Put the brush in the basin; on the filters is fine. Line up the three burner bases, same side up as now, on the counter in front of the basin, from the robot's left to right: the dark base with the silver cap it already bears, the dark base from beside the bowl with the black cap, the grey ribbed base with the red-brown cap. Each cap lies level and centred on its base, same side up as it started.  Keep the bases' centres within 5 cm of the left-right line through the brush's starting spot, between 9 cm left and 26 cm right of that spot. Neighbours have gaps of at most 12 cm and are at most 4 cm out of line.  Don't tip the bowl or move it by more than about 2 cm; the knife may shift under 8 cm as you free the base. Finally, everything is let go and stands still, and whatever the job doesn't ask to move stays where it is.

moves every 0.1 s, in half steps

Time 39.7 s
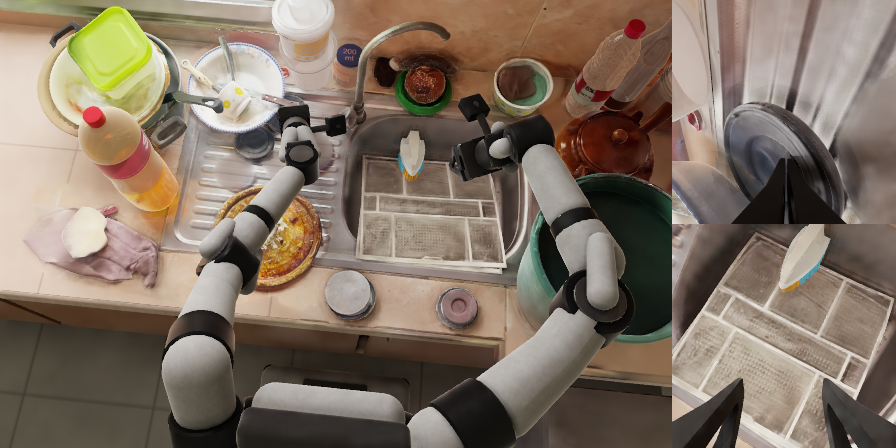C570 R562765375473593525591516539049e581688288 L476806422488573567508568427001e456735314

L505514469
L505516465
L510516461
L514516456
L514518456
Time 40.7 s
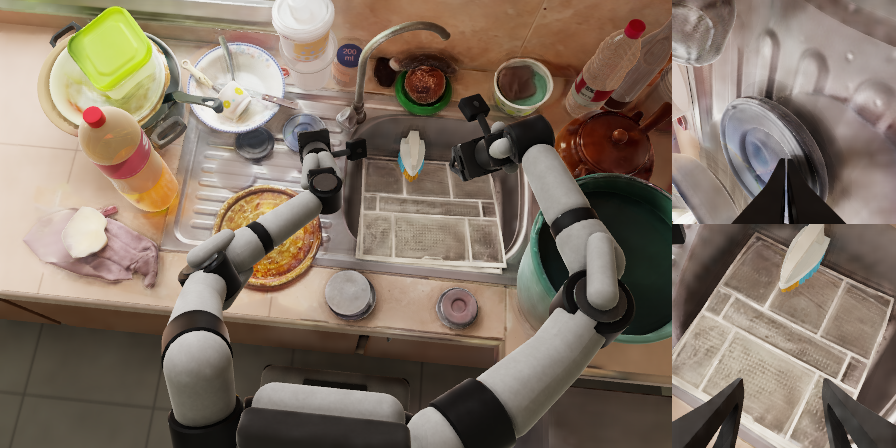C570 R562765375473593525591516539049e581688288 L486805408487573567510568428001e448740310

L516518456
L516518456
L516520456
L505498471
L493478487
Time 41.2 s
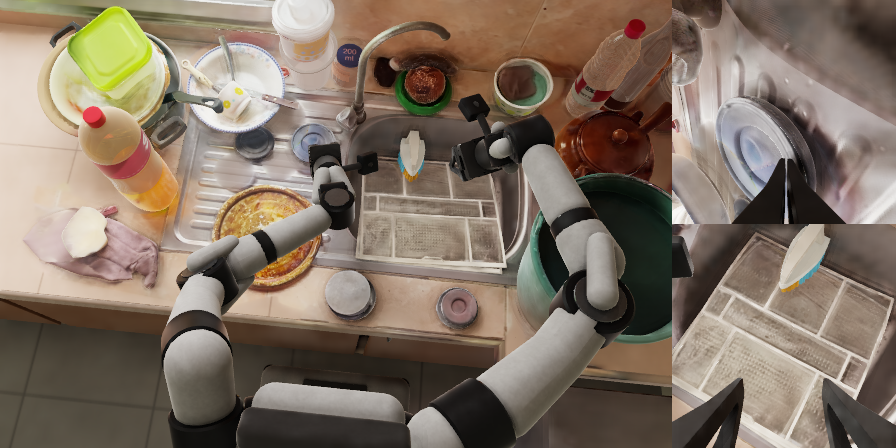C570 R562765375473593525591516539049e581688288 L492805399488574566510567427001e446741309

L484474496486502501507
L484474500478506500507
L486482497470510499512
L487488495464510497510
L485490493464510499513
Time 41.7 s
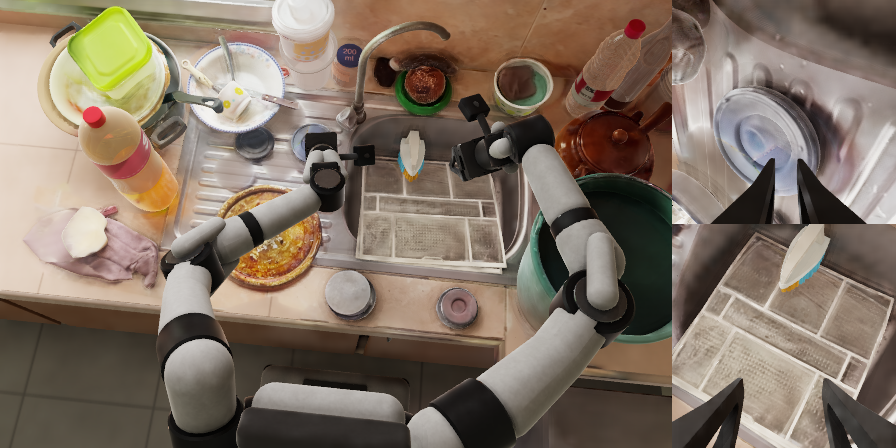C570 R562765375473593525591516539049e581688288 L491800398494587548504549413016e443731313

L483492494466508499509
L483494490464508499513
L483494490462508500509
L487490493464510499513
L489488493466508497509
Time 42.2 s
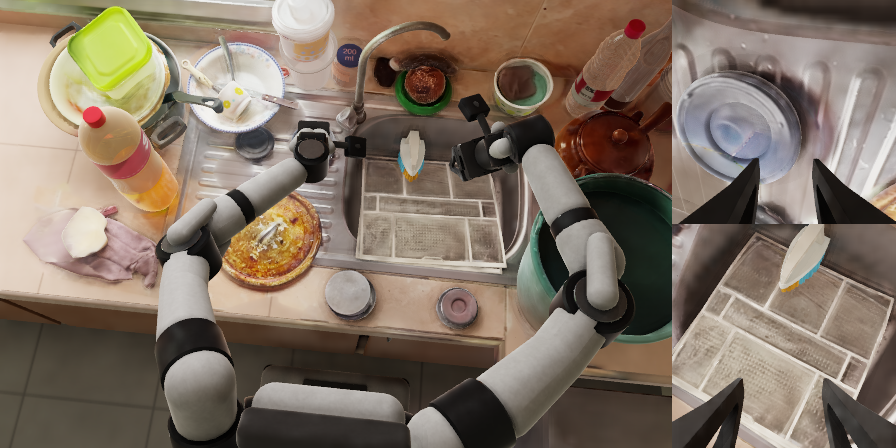C570 R562765375473593525591516539049e581688288 L487799395497598519496519402035e444722316

L499486490465510495513
L497486490463510495509
L495492494478504498505
L500494498494500501500
L502500496
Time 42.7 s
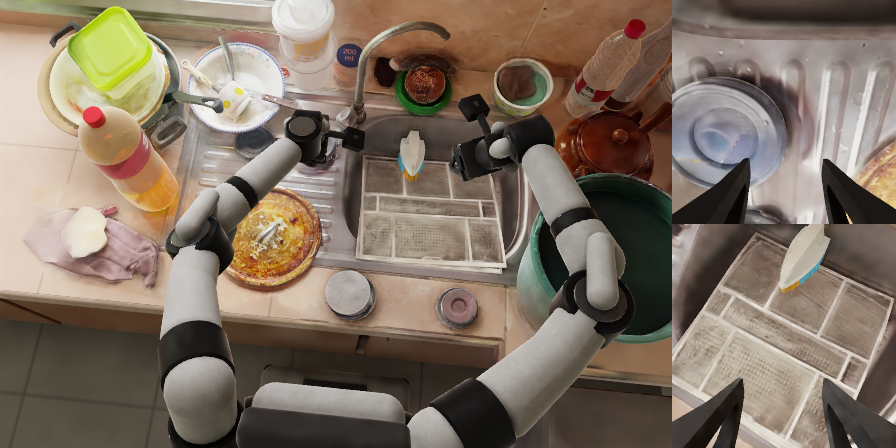C570 R562765375473593525591516539049e581688288 L487797394501600501491501400045e448718317

L498500496
L496500496
L496500496
L498500496
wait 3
L495514511506500499500
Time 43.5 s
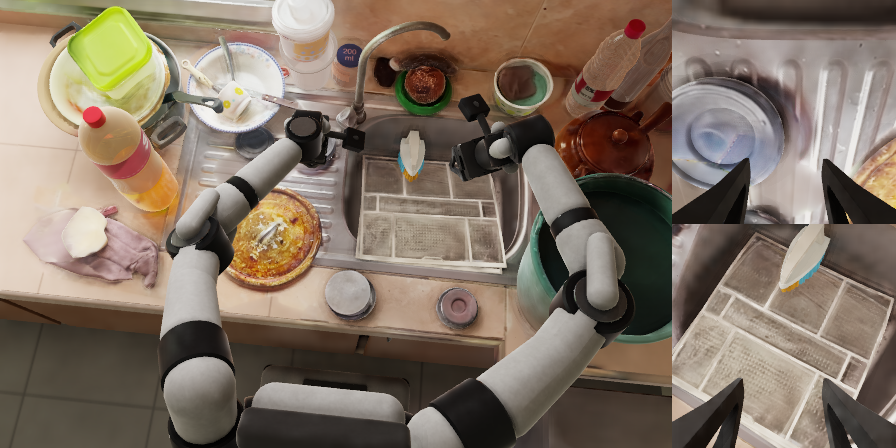C570 R562765375473593525591516539049e581688288 L487797394500600501491501400045e448718317

L492530523512500499500
L490542523512500499500
L493550511506500499500
L500538504
L504526502
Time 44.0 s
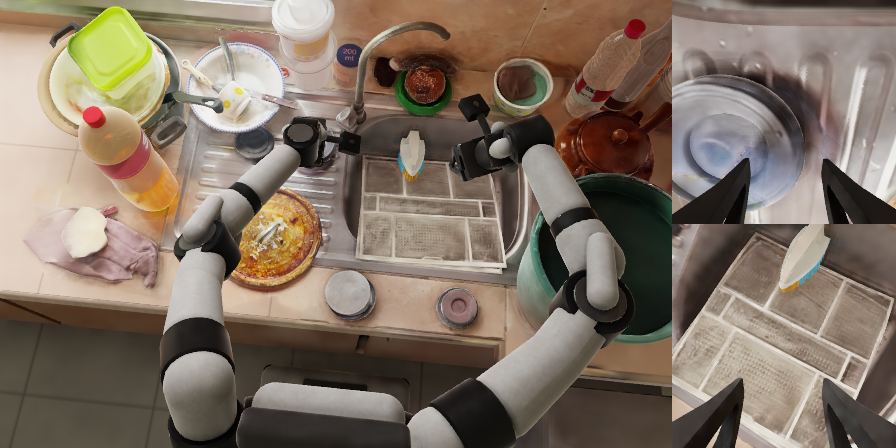C570 R562765375473593525591516539049e581688288 L486805397500600507490507401045e450722317

L502518504
L500516504
L500514502502500498492
L500508502502500498492
L498506502502498500485
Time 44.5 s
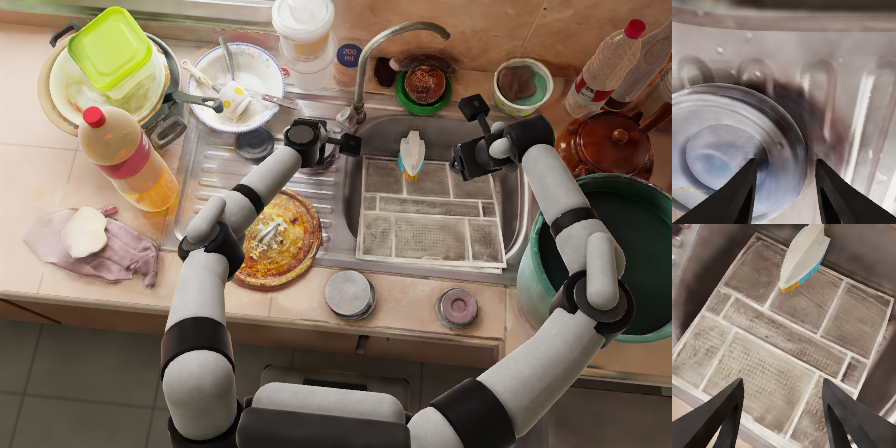C570 R562765375473593525591516539049e581688288 L486807397500600507490507401037e452723317

L498504502502498500485
L498504502502500500485
L498504500500500500485
L498504498500500500492
L500504498500500500492
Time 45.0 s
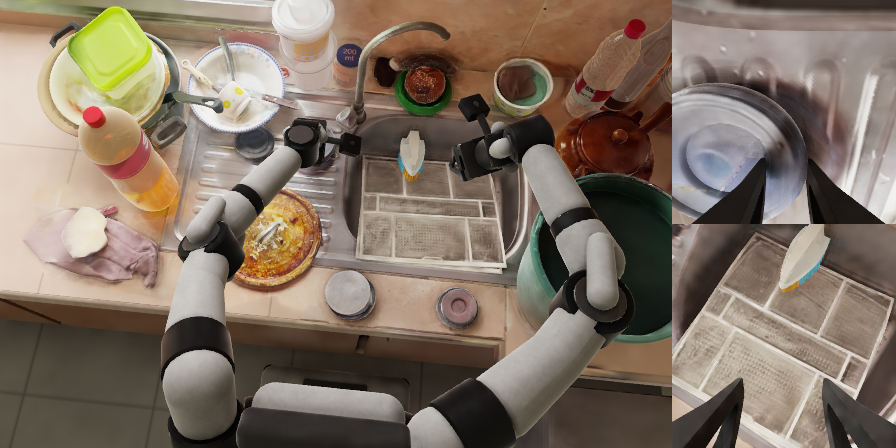C570 R562765375473593525591516539049e581688288 L486807398500600508490508401025e451723317

L500494498500500500492
L500484496
L501470494
L497458494
L495448494
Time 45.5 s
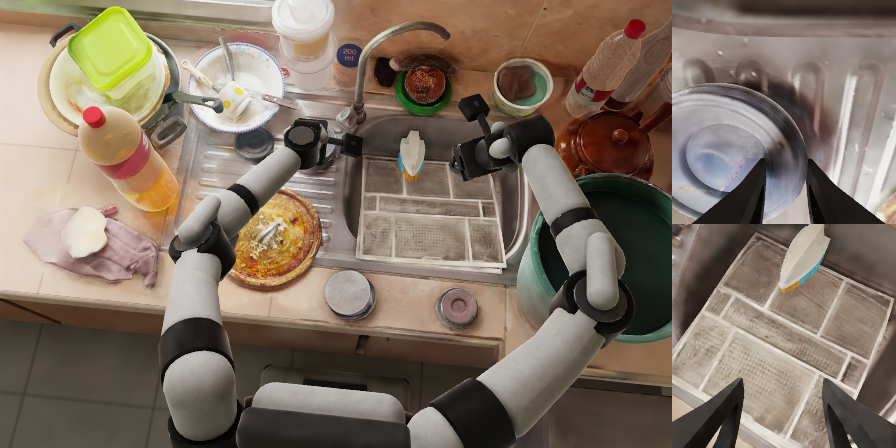C570 R562765375473593525591516539049e581688288 L487803396501600508490508401025e448722317

L495448492
L493468495
L496484500
L498492500
L500492498
L500492498
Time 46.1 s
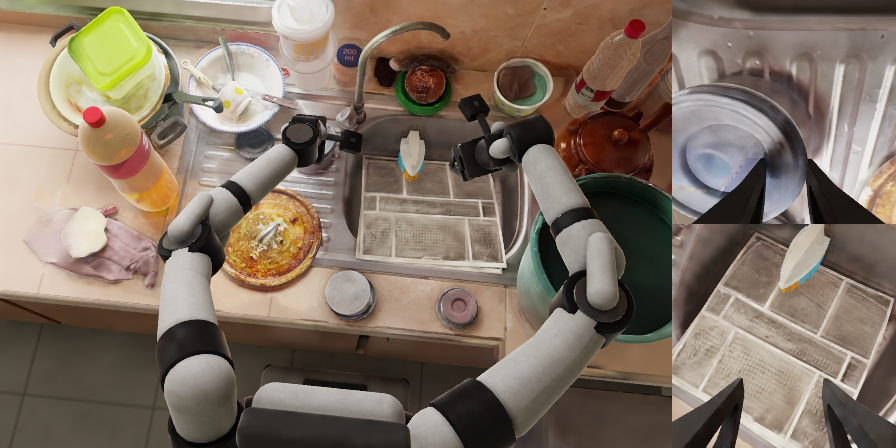C570 R562765375473593525591516539049e581688288 L486798395501600509490509401025e445719316

L500492500
L500492500
L500494500
hold
hold
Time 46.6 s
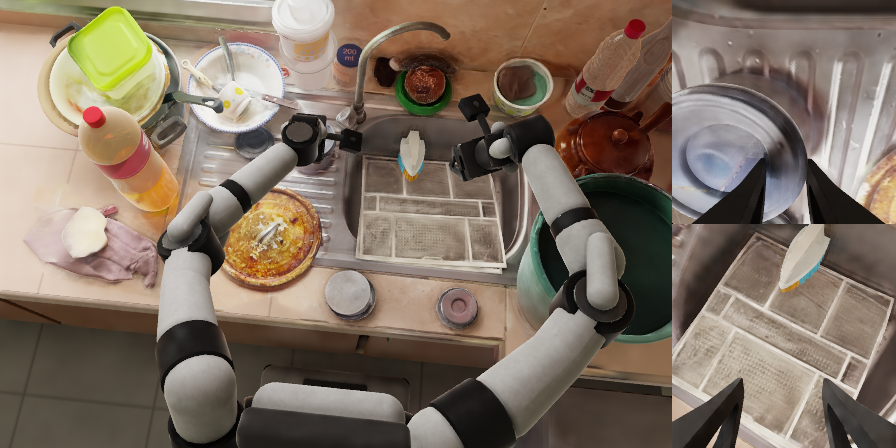C570 R562765375473593525591516539049e581688288 L486797395501600508490508401025e445719316

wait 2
L504490476500504500490
L509482449500510500490
L510476417500516500490
L507472399502518500490
L506476389502518500490
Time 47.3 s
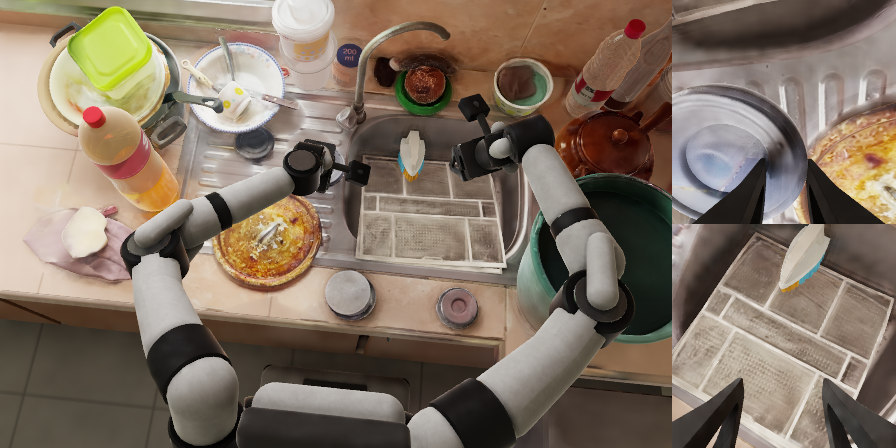C570 R562765375473593525591516539049e581688288 L490793377502600506479506402025e433715313

L505480387504518500490
L509488385504518500490
L513494382502518500490
L523496385502518500490
L531496387504520498490
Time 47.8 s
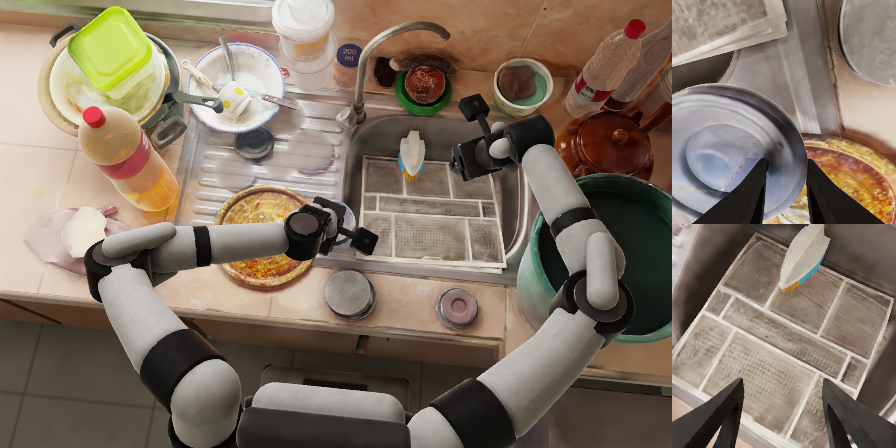C570 R562765375473593525591516539049e581688288 L495791341503600505461505408025e423709307

L552496395504522498490
L565498401506522499490
L593496417506526497490
L613496419503528494490
L616500435504524496490
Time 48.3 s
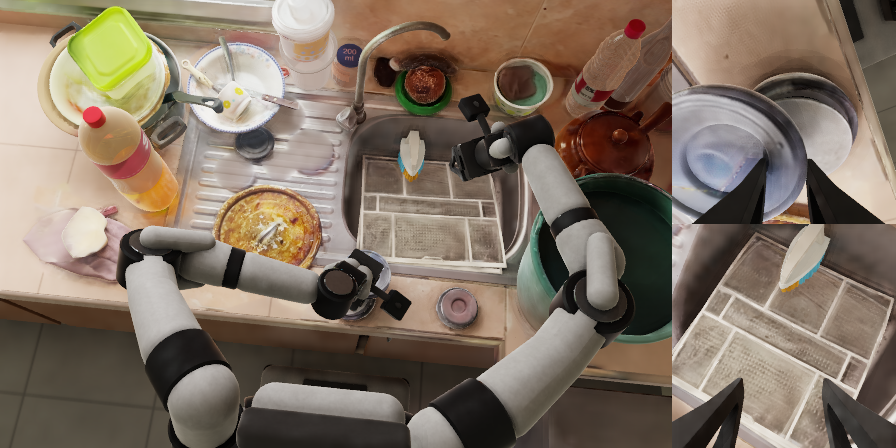C570 R562765375473593525591516539049e581688288 L510792319503600504446505416025e431712310

L617506439504524498490
L594526453502518498490
L571540463500512496490
L538550478
L527546489
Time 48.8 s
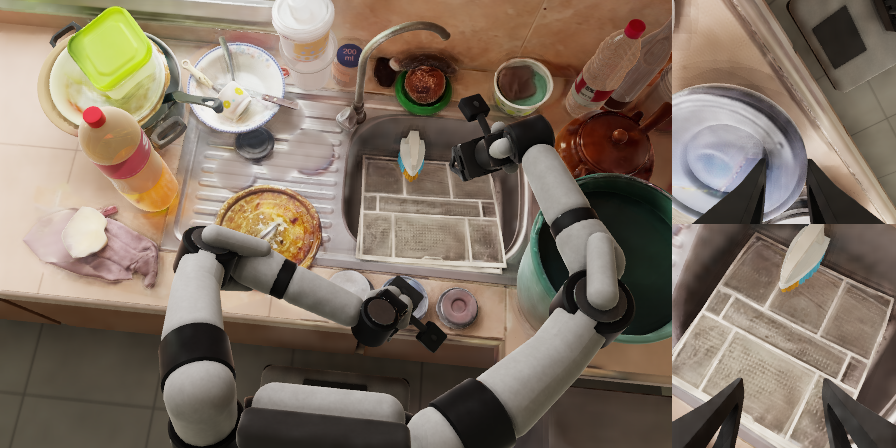C570 R562765375473593525591516539049e581688288 L529800308504600504435506424025e450721314

L520534496
L514524501
L510512501
L508504503
L508502501
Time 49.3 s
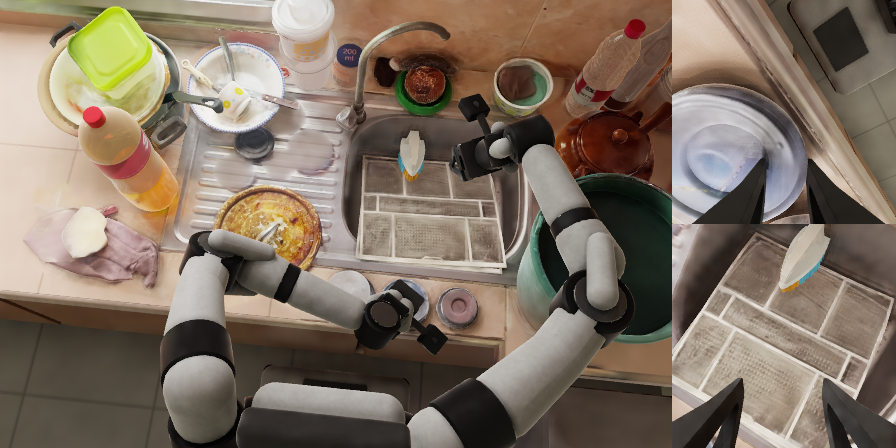C570 R562765375473593525591516539049e581688288 L529804307504600504436506424025e452725314

L508502503
L508502501
L508502501
L506502501
L504500502
hold
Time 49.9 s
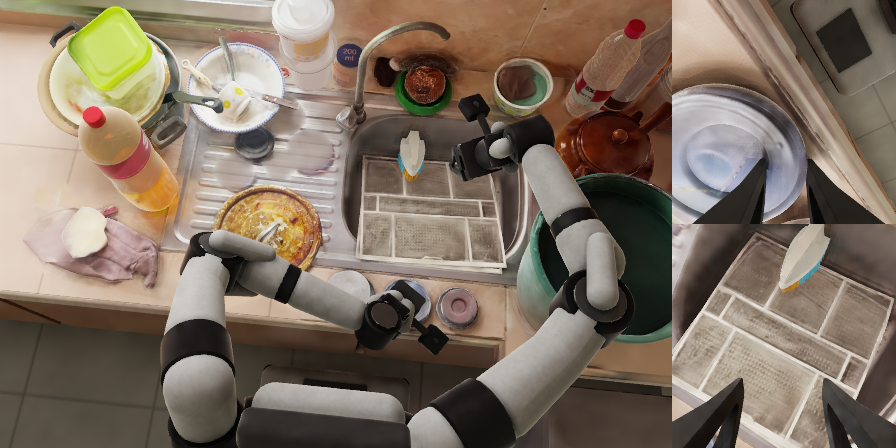C570 R562765375473593525591516539049e581688288 L530804307505600505435507424025e452725313

hold
hold
L502500502502500500514
L500500502502500500514
L500500500500500500511
hold
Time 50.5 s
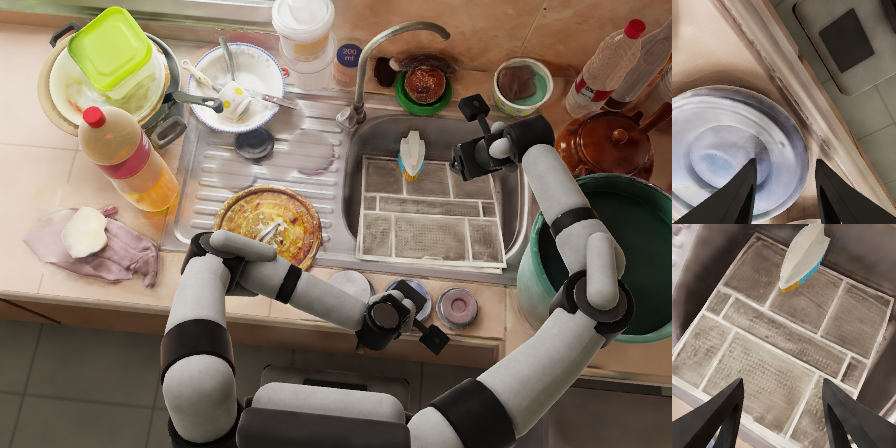C570 R562765375473593525591516539049e581688288 L531804308506600506435508424037e452725314

hold
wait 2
L498476498
L498452498
L484434520504504504506
L466430547509508507506
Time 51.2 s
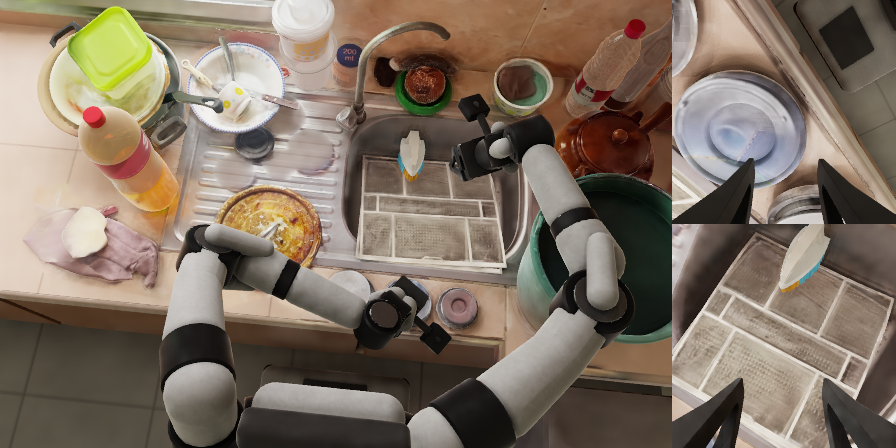C570 R562765375473593525591516539049e581688288 L531797308506600507434509425039e451720315

L439454580511510511510
L423474600511510511508
L410490611511508511511
L411492617515508511507
L412494615515508511510
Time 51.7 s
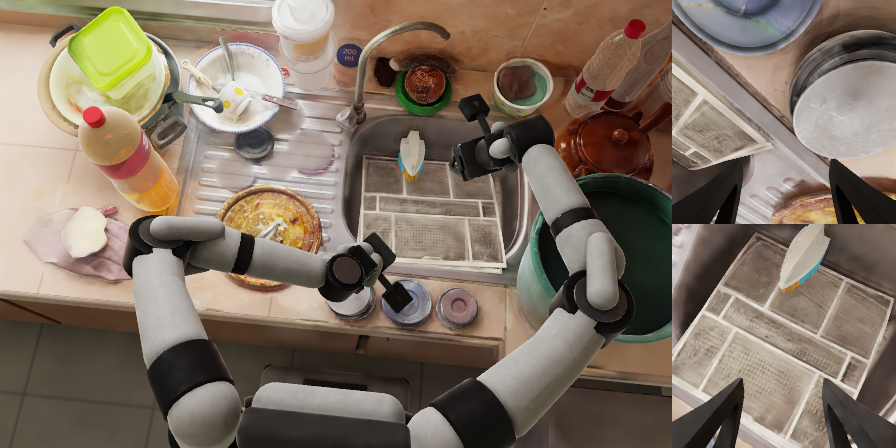C570 R562765375473593525591516539049e581688288 L514791329499599515425509434054e436704312

L412494613513510509508
L414494615513510509511
L415492617515510509508
L418490612515510509510
L418490610515510509507
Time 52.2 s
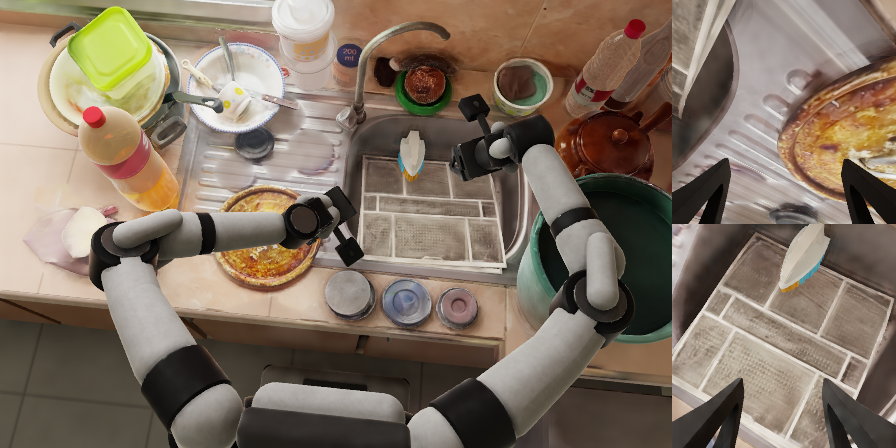C570 R562765375473593525591516539049e581688288 L491792358493596526417508444071e427697307

L418490612515510507511
L418490610513512507508
L418494608513512509511
L419500604513510509507
L425520597511512507507
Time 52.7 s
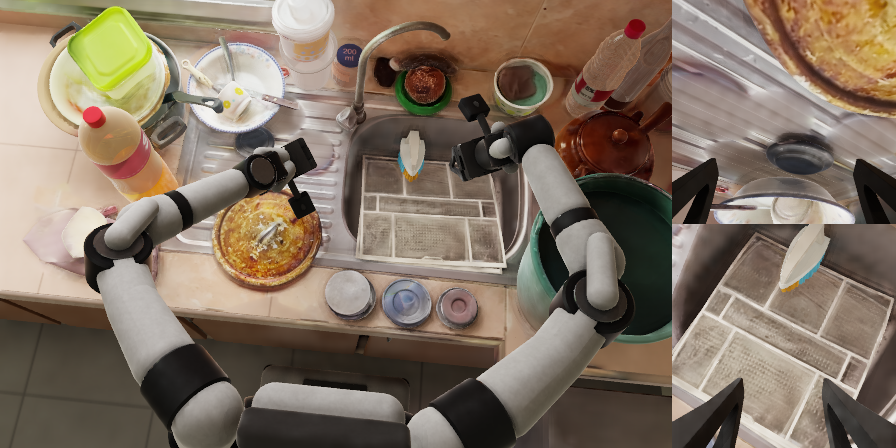C570 R562765375473593525591516539049e581688288 L468790387488592538412508454086e426698307

L435532595511514507500
L451544573509510505500
L467548551504508504500
L492530525502506502500
L507508507
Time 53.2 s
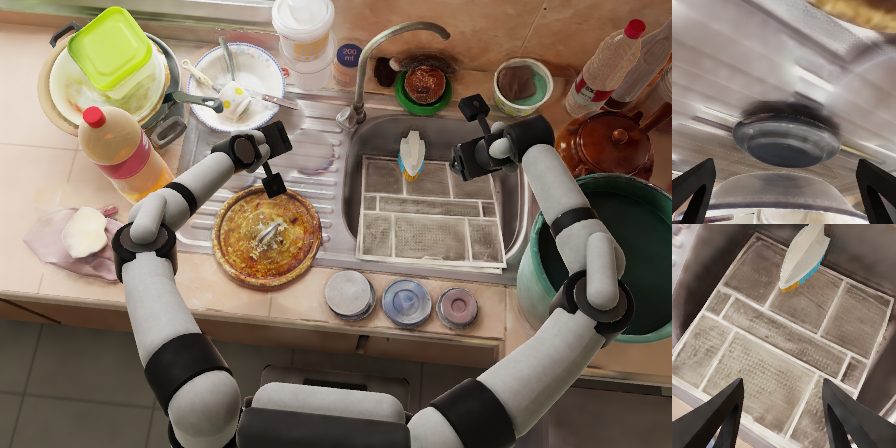C570 R562765375473593525591516539049e581688288 L456799401486589543409505460089e431706311

L512496501
L508494503
L506494503
L504494504
L504496504
L504496504
L504496502
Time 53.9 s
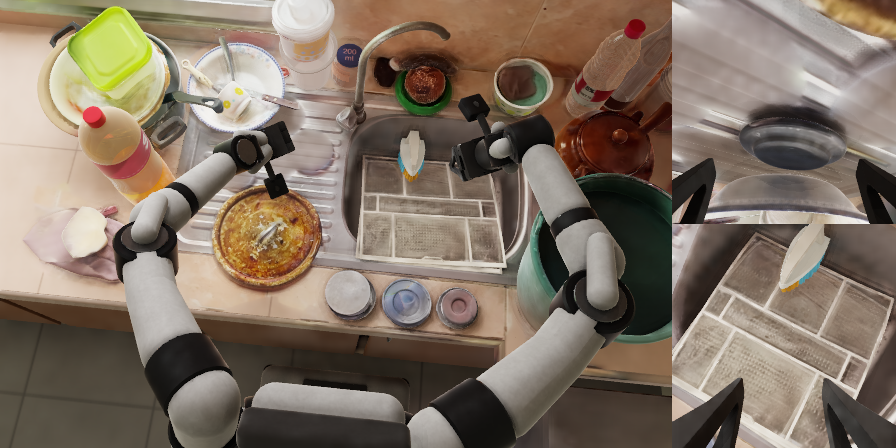C570 R562765375473593525591516539049e581688288 L458799401487589543408506461089e432707311

L500496502
hold
hold
hold
L489516507
L479530516500498500500
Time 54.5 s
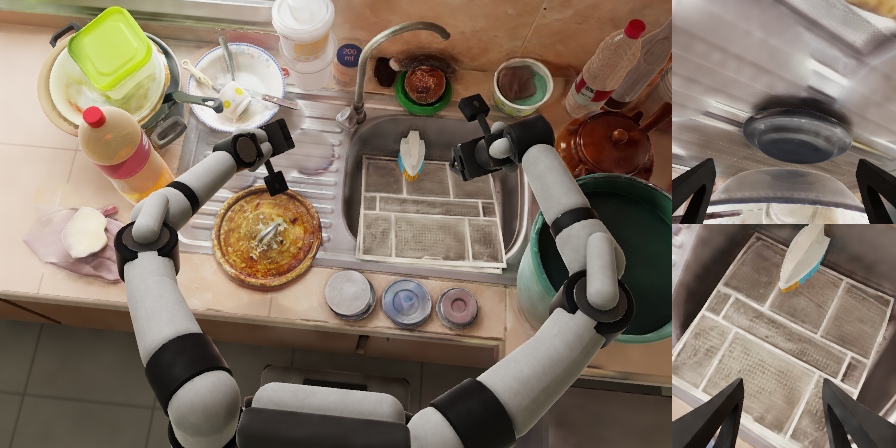C570 R562765375473593525591516539049e581688288 L457799403487588545408507461089e433707312

L473544515498494500500
L480550506496496498500
L494534501
L504520500
L512512501
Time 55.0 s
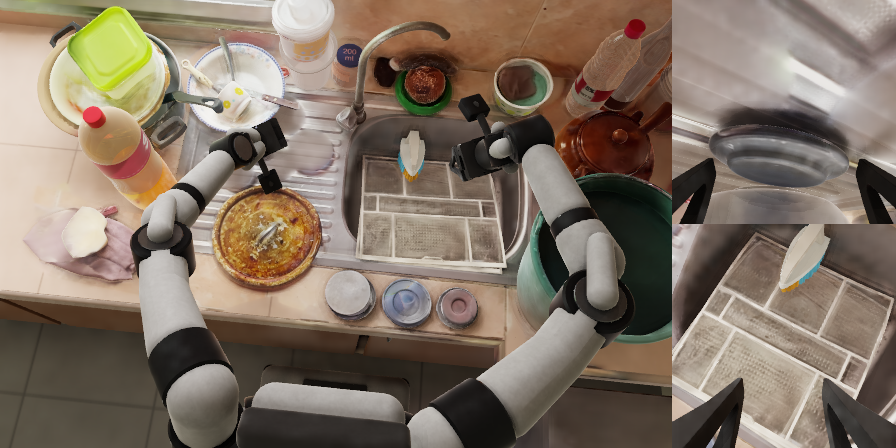C570 R562765375473593525591516539049e581688288 L453805406486589544409507459089e436712314

L512510501496500502500
L512512497494500505500
L508512497495498507500
L504514496495498509500
L501516494495500509500
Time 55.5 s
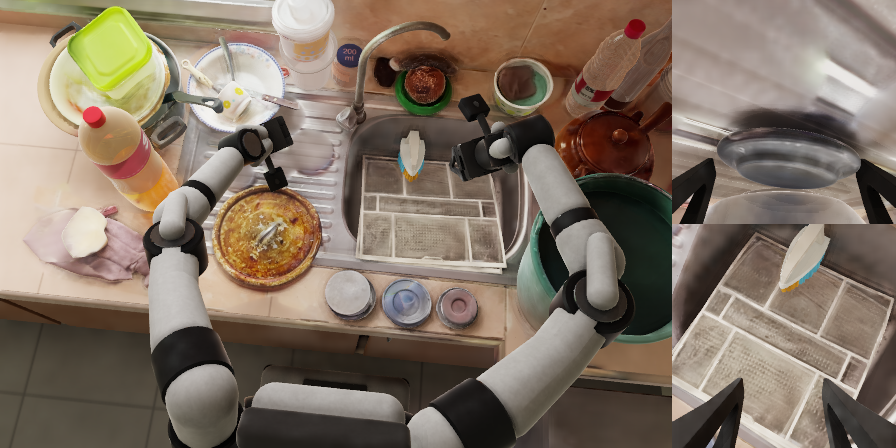C570 R562765375473593525591516539049e581688288 L455805407483589543409503459089e441713315

L499516492493500507500
L497516492493498507500
L497516492495498507500
L499514490496498504500
L497512490
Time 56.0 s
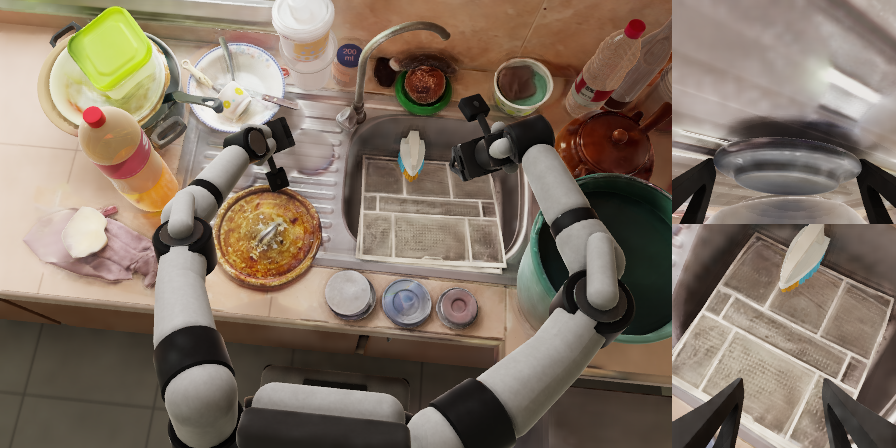C570 R562765375473593525591516539049e581688288 L456806407480589541409499459089e444714316

L495512490496498502493
L495512492496498502493
L497512492496498502486
L497512490496500502493
L497512490498500500493
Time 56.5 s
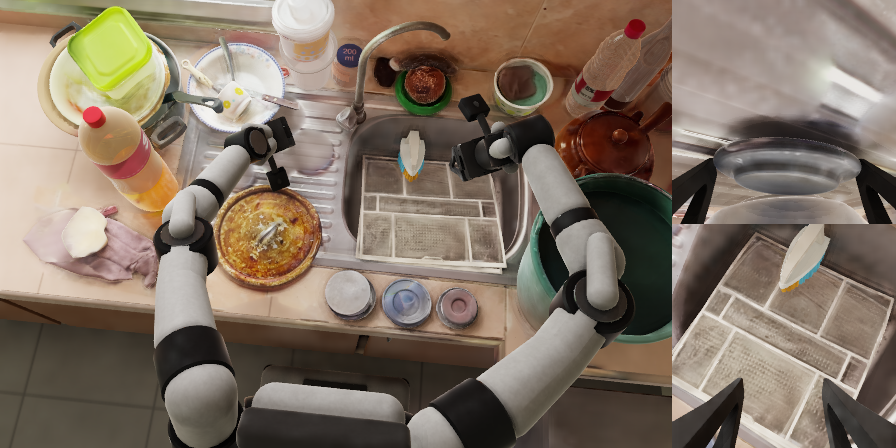C570 R562765375473593525591516539049e581688288 L456806407479589541409498458088e444714316

L497502492498500500493
L499494492
L501488494
L500480496
L498482500
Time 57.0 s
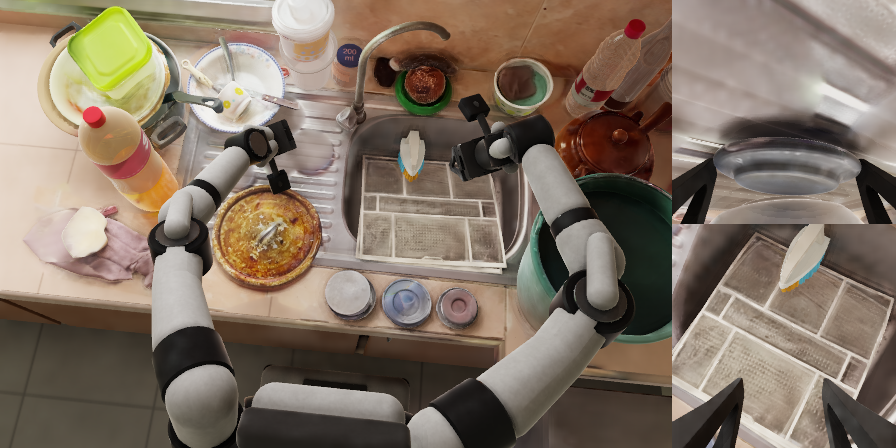C570 R562765375473593525591516539049e581688288 L456806405479589540409497459088e442713315

L497484506
L497484508
L497484508
L497486508
L497486508
L499486508
